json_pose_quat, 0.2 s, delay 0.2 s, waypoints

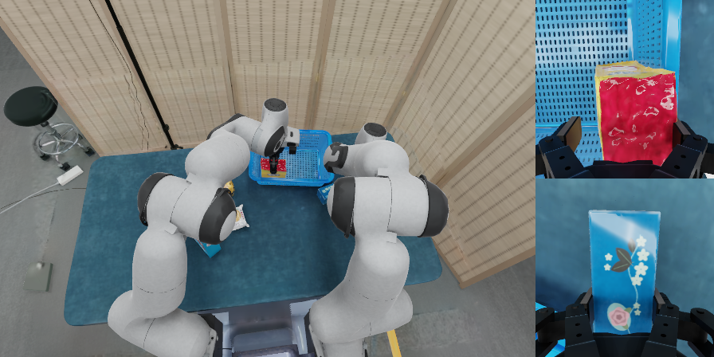R 501 -384 103, -1 0 -100, -93 -36 1, 46. L 587 -81 146, 0 0 -100, -99 13 0, 76. Camera -94 -15 1181, 51 -3 -86, -7 -100 0
{"right": {"position": [0.501, -0.384, 0.103], "rotation": [0.002, 0.826, -0.564, -0.002], "gripper": 0.046}, "left": {"position": [0.587, -0.081, 0.146], "rotation": [0.000, -0.660, 0.751, -0.002], "gripper": 0.076}}

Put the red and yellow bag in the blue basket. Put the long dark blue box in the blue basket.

{"right": {"position": [0.492, -0.380, 0.153], "rotation": [0.003, 0.830, -0.558, 0.003]}, "left": {"position": [0.586, -0.081, 0.146], "rotation": [-0.001, -0.661, 0.750, 0.002]}}
